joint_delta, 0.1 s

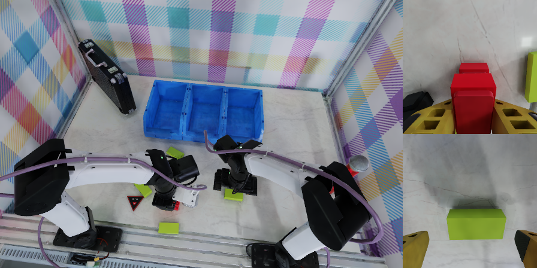R joints 41 90 53 -52 0 43, 193 -140 49, 1 0 -100, -3 -100 0, 86. L joints -60 92 55 -50 0 34, 136 69 48, 2 -4 -100, -100 7 -2, 31. Camera -128 -44 833, 57 4 -82, 10 -99 2

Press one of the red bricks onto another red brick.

R500506470531501500501 L499513500500498498493
